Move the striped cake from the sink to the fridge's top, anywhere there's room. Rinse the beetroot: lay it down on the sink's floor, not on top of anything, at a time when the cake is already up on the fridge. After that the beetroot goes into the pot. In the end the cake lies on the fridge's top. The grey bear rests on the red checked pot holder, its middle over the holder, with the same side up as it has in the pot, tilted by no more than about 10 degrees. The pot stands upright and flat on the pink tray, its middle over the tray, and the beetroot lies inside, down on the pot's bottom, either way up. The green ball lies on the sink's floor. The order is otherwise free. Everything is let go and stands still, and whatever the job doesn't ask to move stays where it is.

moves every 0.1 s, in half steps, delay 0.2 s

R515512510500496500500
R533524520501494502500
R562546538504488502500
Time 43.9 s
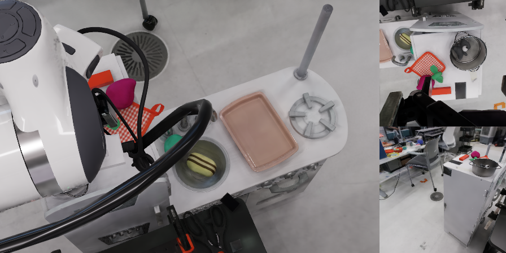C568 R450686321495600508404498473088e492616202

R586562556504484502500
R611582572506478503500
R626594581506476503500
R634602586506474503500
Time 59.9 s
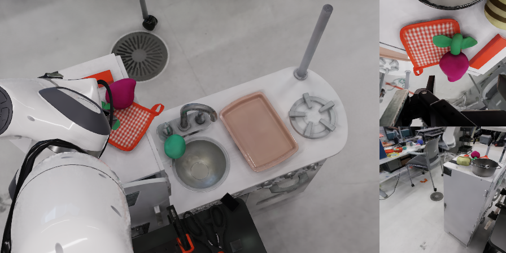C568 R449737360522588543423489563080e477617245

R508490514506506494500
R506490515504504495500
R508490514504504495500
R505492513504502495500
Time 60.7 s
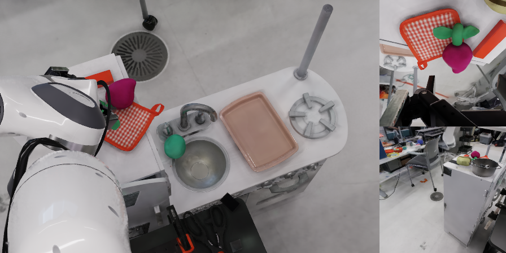C568 R451735362527586544428487568080e477617245

R499504503
R499504503
R499504503
hold
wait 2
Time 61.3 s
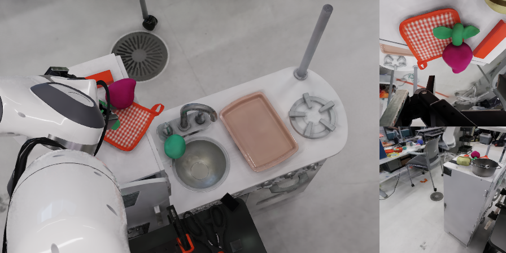C568 R451735362527586544428488569080e477617245

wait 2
R504516507497496499500
R507534517496494498500
R514560531496488498500
R519582544495484496500
R522586550496486498500
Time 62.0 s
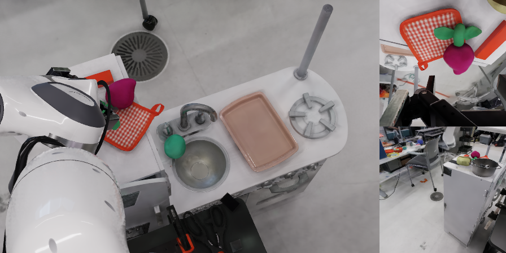C568 R452737363528586543428489568080e476618247

R522584550497490499500
R515568542498492501500
R511552535499494503500
R507542528
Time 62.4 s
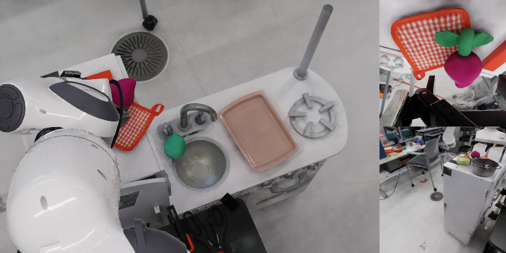C568 R455749368528586543425492565080e471622255

R507536524
R508530521
R507528517
R504520514
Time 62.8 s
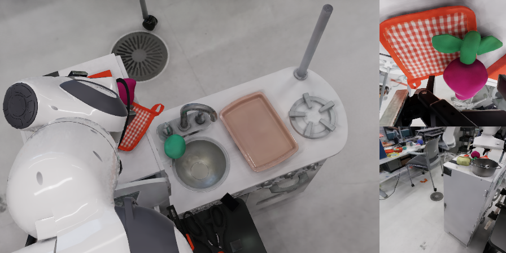C568 R457755371528586543424493564080e469625261

R501512509
R500506507
R499502505
R499502503
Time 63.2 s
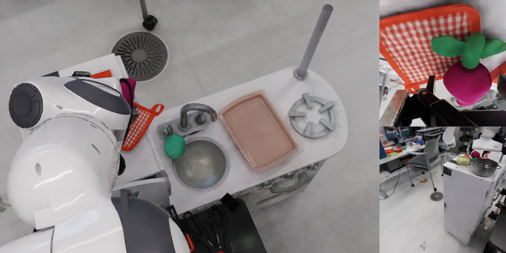C568 R458758373528586543424493564080e468627264

hold
R501504502499500503460
R500504500499500503460
R496502498500500500460
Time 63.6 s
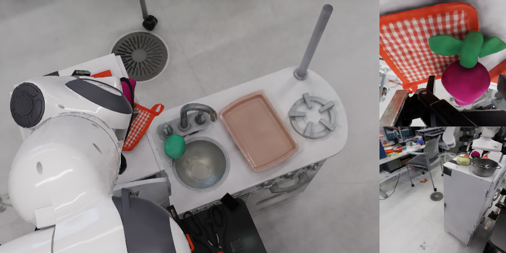C568 R458758373527586544424492564079e468627264

R496502498500498500460
R496500498500500500460
R498500497500500500460
R499500498500500500460
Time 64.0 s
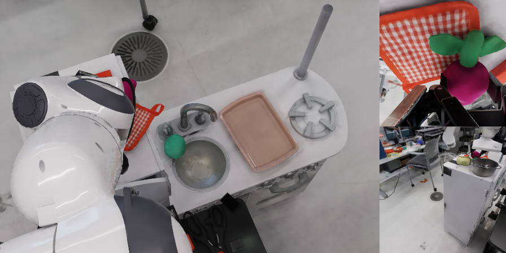C568 R458758373526586544423491564052e468627264

R501500497500500500460
hold
hold
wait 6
R502478499
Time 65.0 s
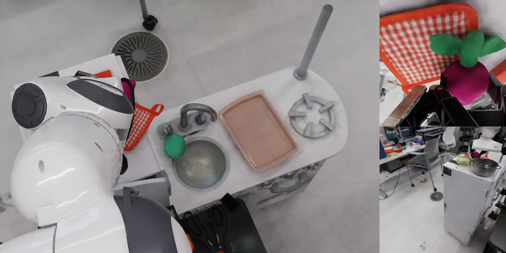C568 R457758373526586544423491564052e468627264

R502454499
R506416499
R514380496
R543372494492482502490
R564384486485468506490
R565418481485468506490
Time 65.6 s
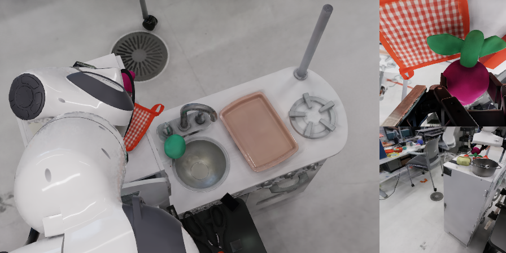C568 R458749376525586545423489563052e471624260

R567448480483464507490
R554472482486464508490
R552484486484460509490
R552486490485458511490
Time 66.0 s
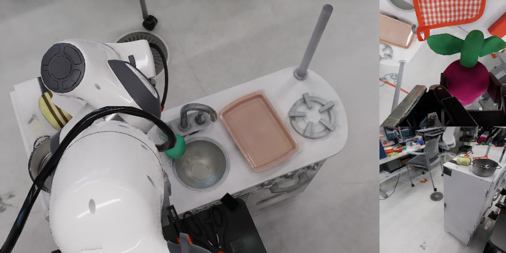C568 R469737376516589542416491553052e479619253

R559486494485456511490
R554484494488456512490
R563484493486452513490
R550484494485456511490
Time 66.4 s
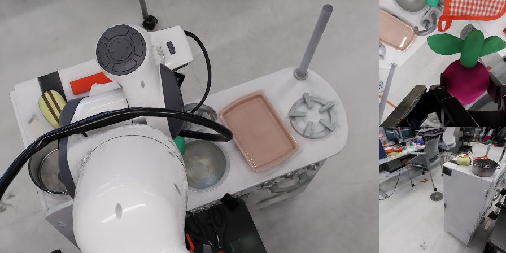C568 R479736375504593537408489537052e483619251

R556486497481444516490
R561490501479434519490
R563506505476424523490
R568522514476420526490
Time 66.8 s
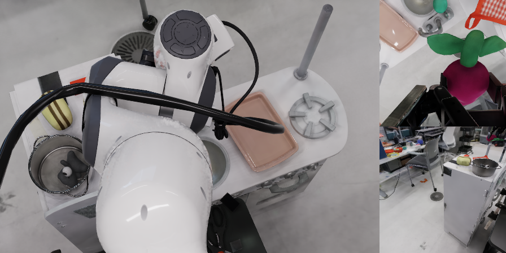C568 R490736373492595529402487518052e486619252

R568568518488420519490
R566610522498420513490
R545652518508426509490
R525678511511432507490
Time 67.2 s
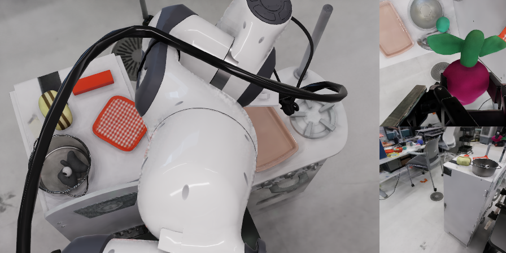C568 R504739371477596513404479484052e491622259

R502686508513438506490
R492686510516442504490
R485686511519444505490
R484684512519446505490
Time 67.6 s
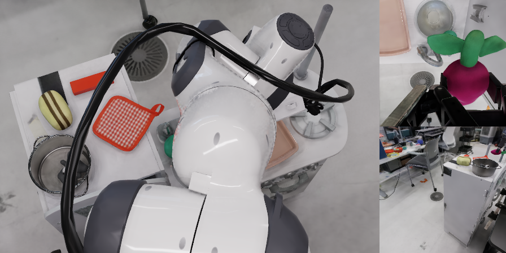C568 R511765368472596507415478453052e496632273

R486684513521446504490
R491686512521448504490
R489688513521448504490
R489692513519448505490
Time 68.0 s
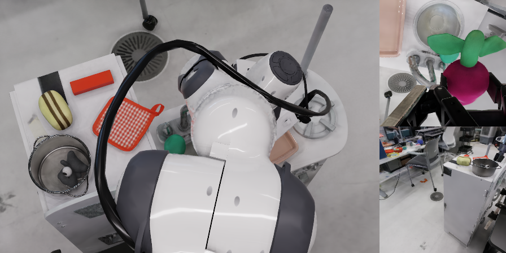C568 R509792365469595505431481430052e502645285

R486694520518458503490
R482696524515466503490
R474692531513478502490
R467688535508486502490
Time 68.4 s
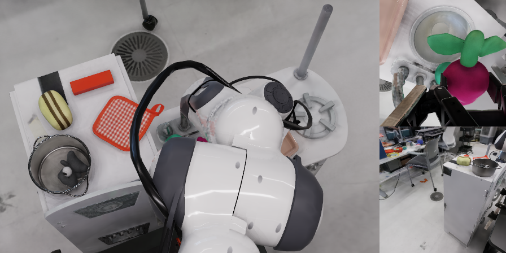C568 R508819363467594503449485415052e509664294

R467666538508492502490
R468648537507494500490
R473620532507494500490
R473600530506494499490
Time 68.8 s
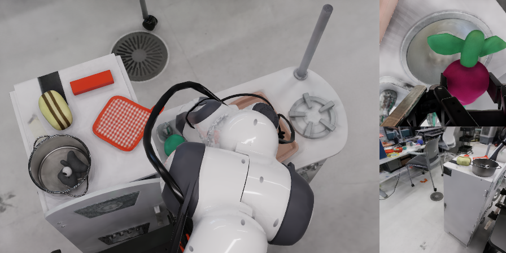C568 R504841363466594503454486412052e511684299

R476578526506496499490
R478564522505496497490
R482556517503496498490
R486552515503496498490
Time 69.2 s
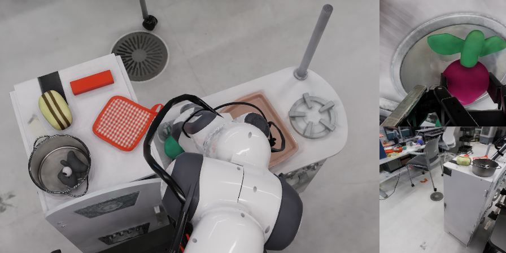C568 R500857365465594504455487412052e510700300

R487548514
R488546512
R487534510
R489526509
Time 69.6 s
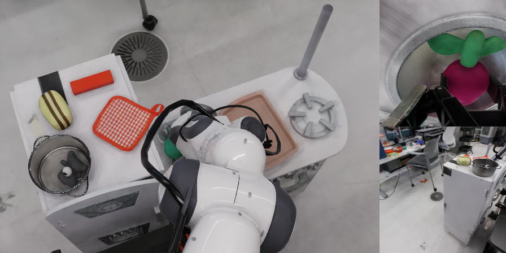C568 R499863366465594505455488411052e509706300

R491518508
R491512508
R491510505
R490510503
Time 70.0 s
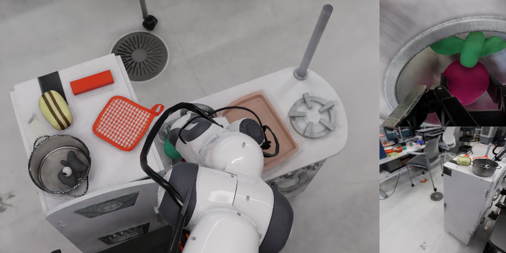C568 R499865366465594505455488411052e508709300

R492510502499496498517
R496508500499498498517
R499506498499498498517
R503502498499500498511
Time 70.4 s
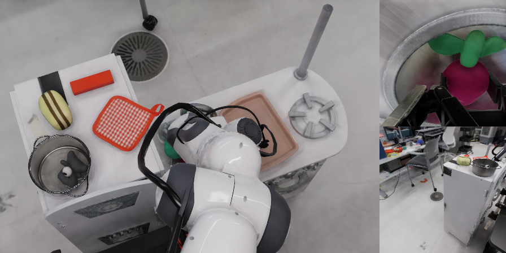C568 R497866367465594506456489411055e507710300

R505500497
R503498498
hold
hold
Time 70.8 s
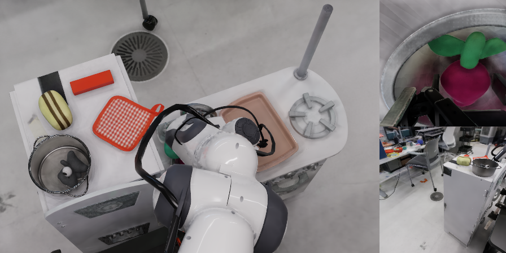C568 R498867367466594505457489410069e506711300

hold
R497496499
hold
hold
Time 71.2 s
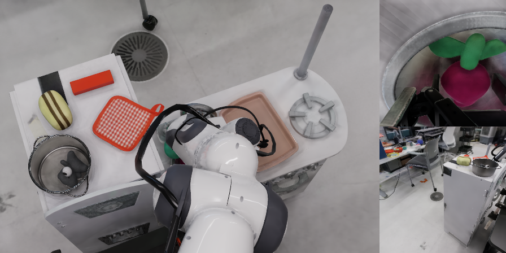C568 R498867367467594505456489411069e506711300

hold
hold
hold
hold
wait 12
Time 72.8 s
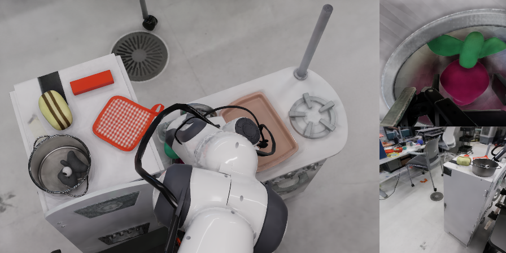C568 R497866367466594505456489411069e506710300

R509480499
R515458498
R530420496
R544388493
R553350488500502500500
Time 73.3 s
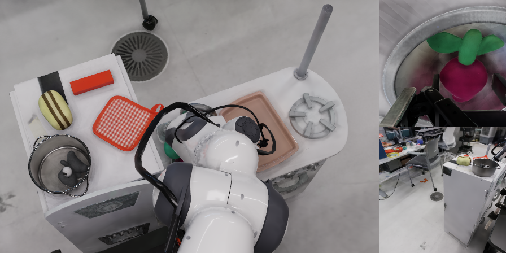C568 R498864367466594505456489411069e507707300

R554324482500504500500
R539304480496514498500
R520294479494526494500
R504290479489534490500
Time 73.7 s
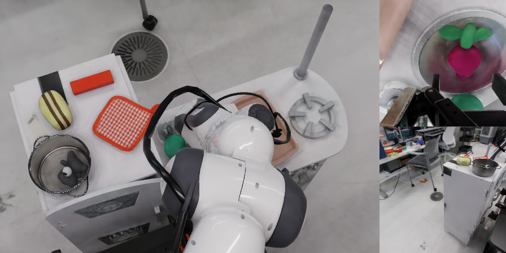C568 R505846369467594507453490412069e510690300

R494292478490538487500
R491294480489540485500
R490296483489542485500
R494296485489544485500
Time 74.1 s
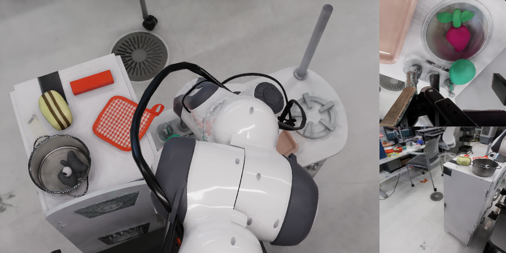C568 R507816370472595510439490421069e507664294

R496296489491544484500
R499298491491542484500
R498300492491542484500
R492304491491544484500
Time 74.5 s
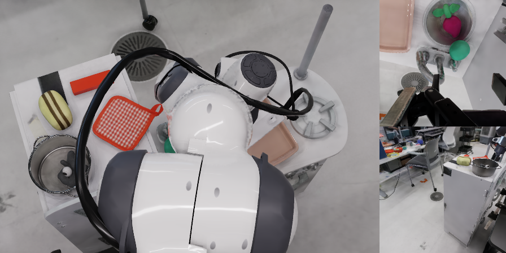C568 R506787370480597511423491437069e495642283

R488306491493546483500
R464314482492550482500
R444320475492554479500
R409348458492556479500
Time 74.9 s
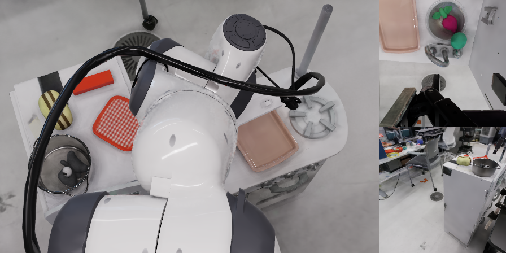C568 R504758369489599509410494457069e488627268

R384372447494558478500
R362414434494556478500
R352444429494554478500
R348474426495550480500
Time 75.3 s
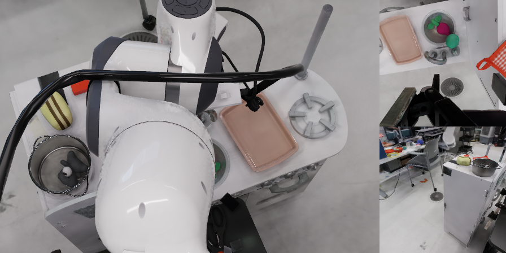C568 R489736362499600505401500484069e484619251

R348490429497546479500
R350498433498544480500
R350500437500542479500
R357498445501540481500
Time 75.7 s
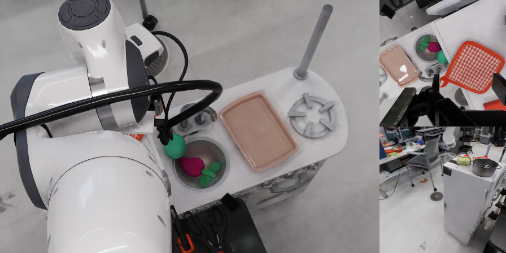C568 R464732348508600499401508509069e482616243

R363498452501538481500
R386496467502532483500
R404496482501528486500
R433496504502520487500
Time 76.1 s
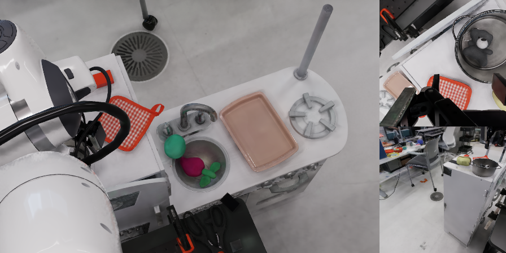C568 R441734334514599493405515528069e478616241

R453498518503514489500
R470498529502510492500
R482496533503506494500
R488496535503502494500
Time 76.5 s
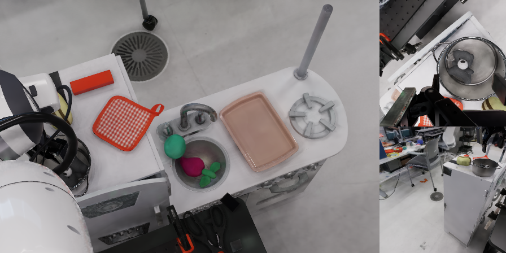C568 R431734329517598491409519537069e475616241

R489494532504500495500
R489494532
R489494532
R490494531
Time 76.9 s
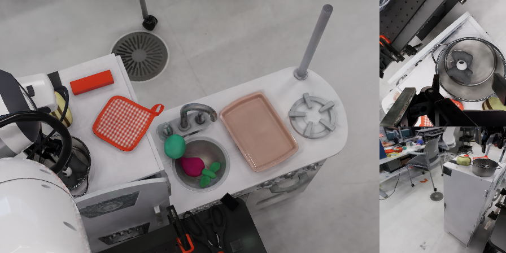C568 R430734329517598490410520539069e474616242

R491496524
R495498515
R497500506
hold
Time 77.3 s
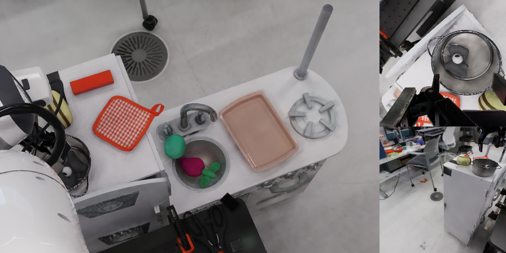C568 R429734332519598491410521539069e473617244

hold
R502498496
R502496496
R502496496
R502498496
R502498496
R502498496
R502498496
R502498496
R502498496
R502498496
R502500496
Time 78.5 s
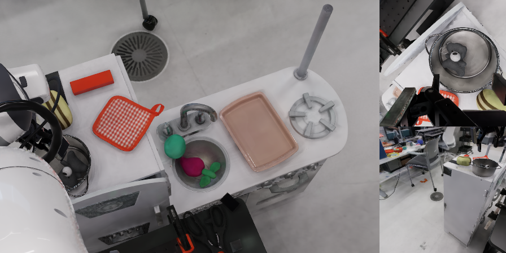C568 R429734333519598492410521539069e473618245

R502500496
hold
hold
hold
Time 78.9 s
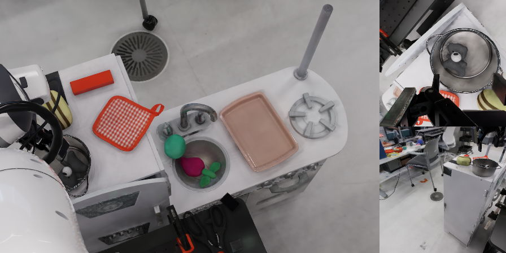C568 R429733333519598492410521539069e473617244

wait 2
R503522501500500500492
R505542501500500500492
R512574500500498500486
R514600504501498502492
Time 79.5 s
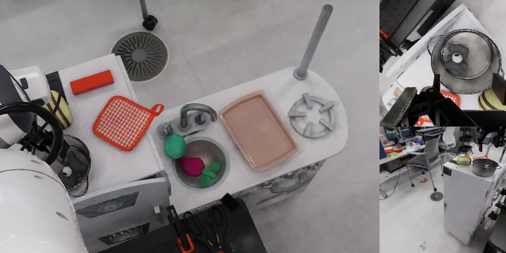C568 R429734332520598491410521539064e473617245

R516604507501498502493
R515596510
R512576512
R508560514
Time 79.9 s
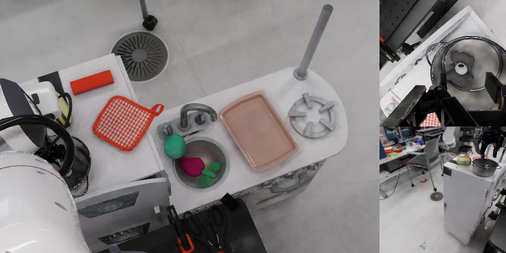C568 R432745330520598491410522538053e472618247

R507552512
R507548512
R506546510
R506542510
